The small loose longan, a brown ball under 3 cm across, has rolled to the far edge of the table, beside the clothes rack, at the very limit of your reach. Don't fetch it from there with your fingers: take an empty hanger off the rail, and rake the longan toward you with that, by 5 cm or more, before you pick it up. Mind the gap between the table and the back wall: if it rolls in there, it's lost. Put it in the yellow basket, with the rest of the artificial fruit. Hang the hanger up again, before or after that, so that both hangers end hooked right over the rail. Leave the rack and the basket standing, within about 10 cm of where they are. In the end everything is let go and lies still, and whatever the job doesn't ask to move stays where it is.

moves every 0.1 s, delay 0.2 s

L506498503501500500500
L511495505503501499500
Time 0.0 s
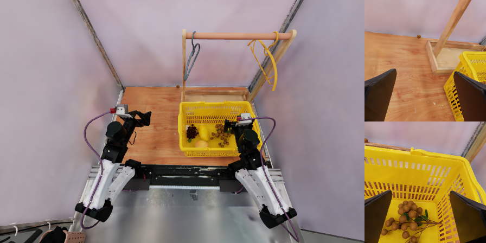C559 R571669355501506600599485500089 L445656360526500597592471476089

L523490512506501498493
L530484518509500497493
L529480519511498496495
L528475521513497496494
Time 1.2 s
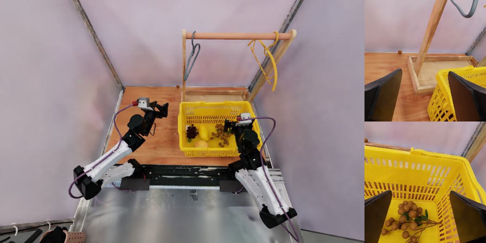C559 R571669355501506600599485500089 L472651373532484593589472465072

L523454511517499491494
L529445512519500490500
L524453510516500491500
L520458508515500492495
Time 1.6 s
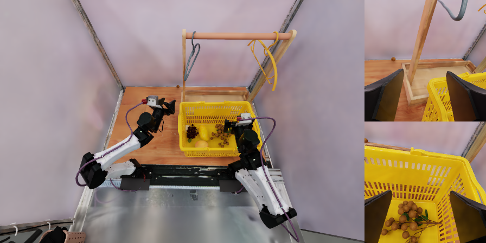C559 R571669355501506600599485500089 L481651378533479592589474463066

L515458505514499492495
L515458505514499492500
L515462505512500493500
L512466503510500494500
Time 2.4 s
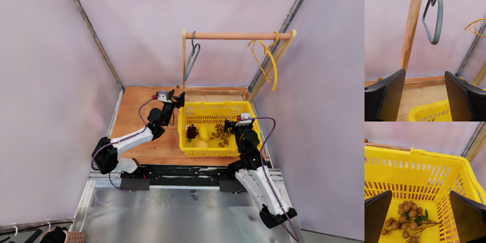C559 R571669355501506600599485500089 L493643384532465588587474458062

L506475500507500496500
L508476500507500496500
L507477499506500496500
L504477498506500496500
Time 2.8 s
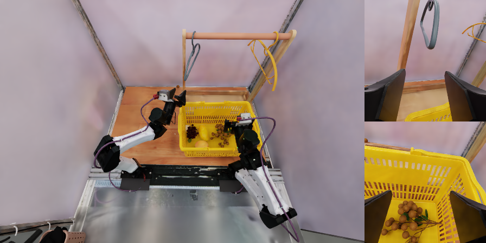C559 R571669355501506600599485500089 L495642385531462587587474457062

L501478497505500496500
L499479497505500497500
L499480497504500497500
L500480497504500497500
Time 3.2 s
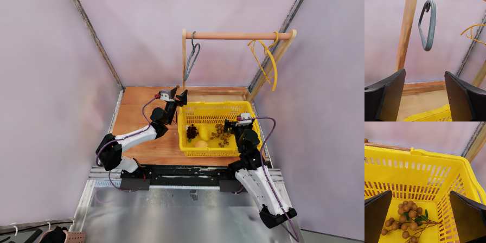C559 R571669355501506600599485500089 L496641386531460586587475457062

L500482497504500497500
L500488498503500498500
L500496499
hold
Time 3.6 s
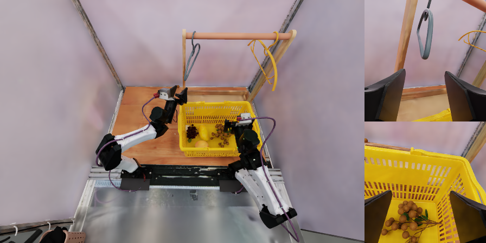C559 R571669355501506600599485500089 L496636385530457585586474456062

L501502500
L501502500
L501502500
L500502500
L500502501
L500502501
L500502500
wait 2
L501501502500499502500
L502501504500498504500
L504498508502495509500
L506496511504493512500
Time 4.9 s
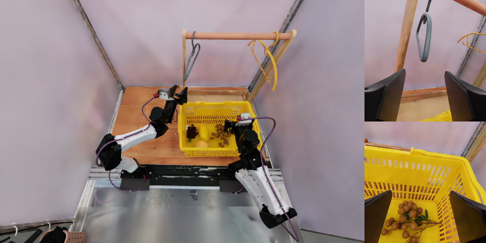C559 R571669355501506600599485500089 L496636385530456584586474456062

L507494513505492515500
L507496513505491517500
L507496516504491516495
L508496520504492515495
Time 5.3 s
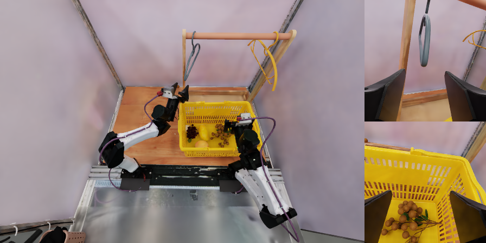C559 R571669355501506600599485500089 L498634388530455584590484460062

L510498528502494511491
L510501532501496508494
L508503528499498506495
L505503525499499505493
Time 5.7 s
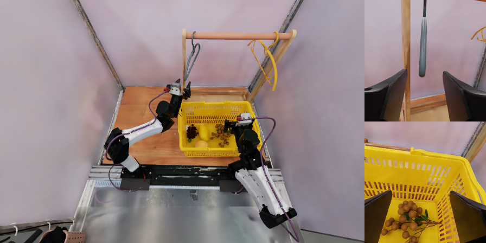C559 R571669355501506600599485500089 L502632393529454584594496465054

L505500520500500503493
L505498518500501502495
L505500517
L504501515
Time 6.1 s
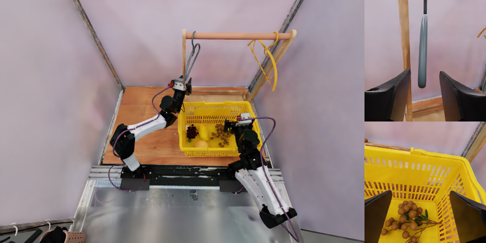C559 R571669355501506600599485500089 L504633400528456585595498467046

L502500512
L502500511500501501494
L502500511500501501494
L502500512
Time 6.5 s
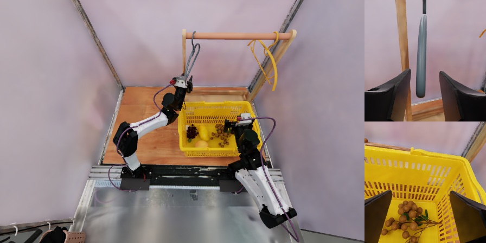C559 R571669355501506600599485500089 L505633404529456585595499468045

L502500512
L500499509499501501492
L499499506499501501492
L499500504499502501494
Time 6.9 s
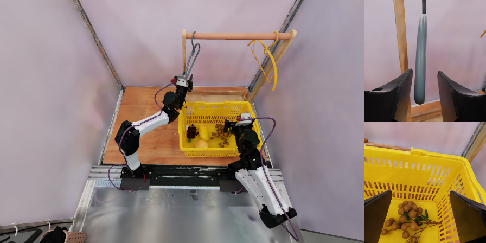C559 R571669355501506600599485500089 L506633406529456585595500468039

L499500504
L499499503
L498499503
L498499503500501499492
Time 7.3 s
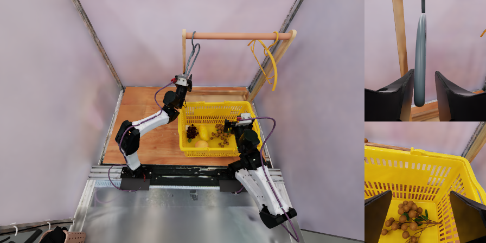C559 R571669355501506600599485500089 L507633407529456585595500468033

L499498501500501499492
L500497500500500499494
L501498499
hold
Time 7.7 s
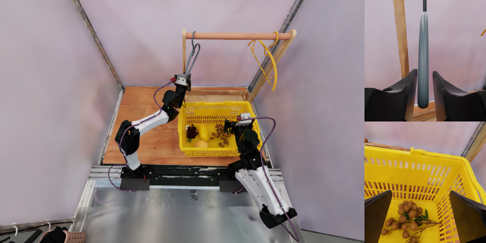C559 R571669355501506600599485500089 L506634408530457585594500467025

hold
L500501499500500500494
L500501500500500500494
hold
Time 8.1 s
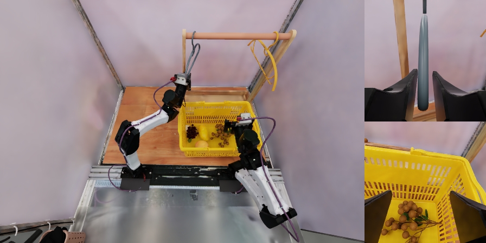C559 R571669355501506600599485500089 L506633408530456585594500467024

hold
hold
hold
L500501500500500500480
L500501500500500500480
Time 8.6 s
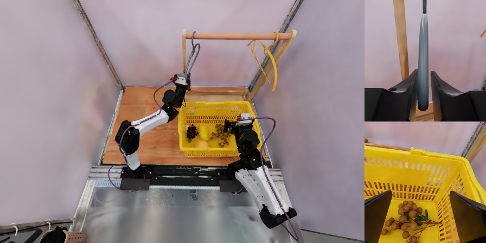C559 R571669355501506600599485500089 L506633408530456585594500467020

L500501500500500500488
L500501500500500500493
L500501500500500500493
L500501500500500500493
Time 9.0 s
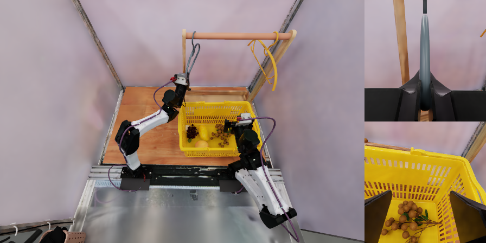C559 R571669355501506600599485500089 L506633408530456585594500467007

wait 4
L500497501
L500493502
L500488502
L501483502
L500479500
L499477498
L498480495
L496479491
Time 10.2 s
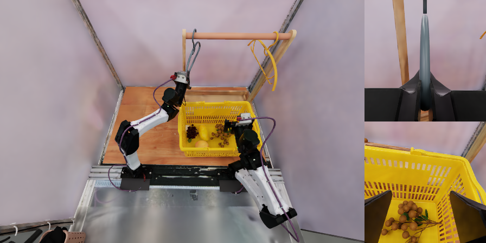C559 R571669355501506600599485500089 L506630408530457585594500467007

L494477488
L491471485
L489466481503499497493
L488463479504499496493
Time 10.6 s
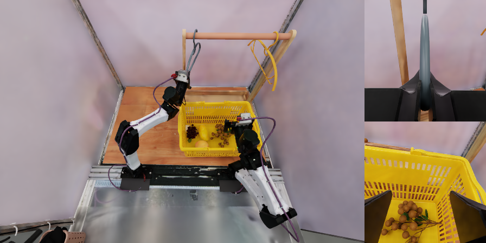C559 R571669355501506600599485500089 L507631409531460586594502467007

L489466481504499496493
L491472486503499497493
L492478490503499498493
L493481491
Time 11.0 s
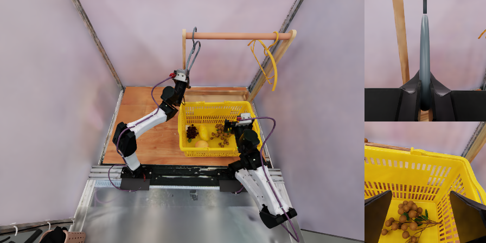C559 R571669355501506600599485500089 L506627406531459586594501466007

L494480491502499498493
L494480491502499498493
L494480492503499498493
L494482493503499498493
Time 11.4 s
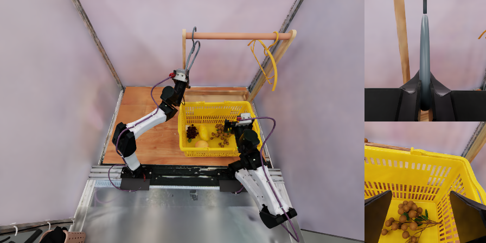C559 R571669355501506600599485500089 L505626405531459586594501467007

L495488496
L498497499
L501502501
L503505502
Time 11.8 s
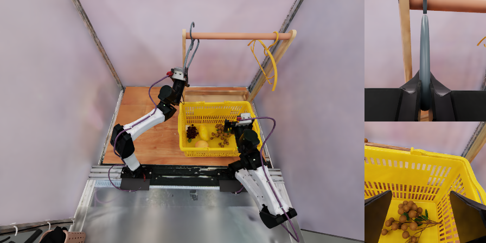C559 R571669355501506600599485500089 L503620403529456585594499467007

L503505502
L503505502
L502505502
L502505502
L502504502
L502504502
L502504502
L500507497
L499509492
L495513480
L490517469
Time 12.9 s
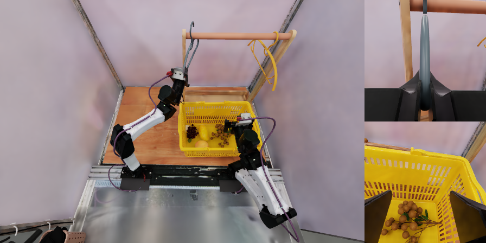C559 R571669355501506600599485500089 L503620403529456585595499467007

L482511458500501500493
L476500452501501497493
L477495461502500496493
L477498462499503494493
